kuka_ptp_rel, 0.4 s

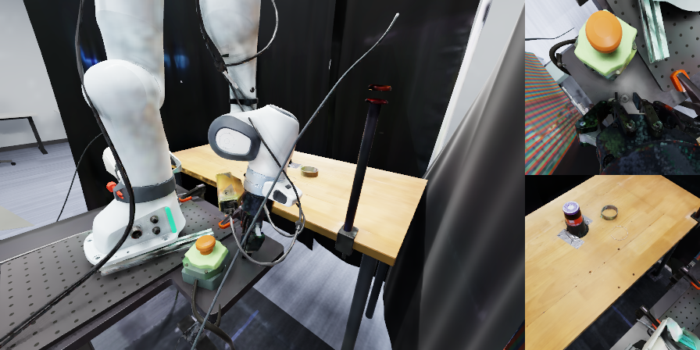R joints -30 9 -22 -171 3 166 -23, 119 -205 -2, -21 14 -97, 55 83 0, 34. Camera -164 -537 383, 66 64 -39, 69 -72 0

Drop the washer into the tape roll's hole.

PTP_REL {A1 0.17, A2 -0.28, A3 -0.30, A4 -0.08, A5 -0.46, A6 -0.21, A7 0.32}
GRIP(0.0)
